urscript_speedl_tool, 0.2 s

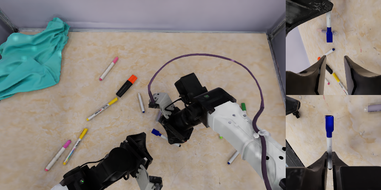R 88 670 104, -51 84 -16, 46 43 78, 8. L -6 655 94, 68 58 44, -28 77 -58, 31. Camera 747, 0 93 36, 100 1 0

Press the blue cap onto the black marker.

speedl(in_tool([-0.052, 0.073, -0.084, -0.28, 0.15, 0.24]), a=5) # right
rq_move(255) # right
speedl(in_tool([0.014, 0.015, -0.030, -0.24, -0.12, -0.25]), a=5) # left
rq_move(162) # left
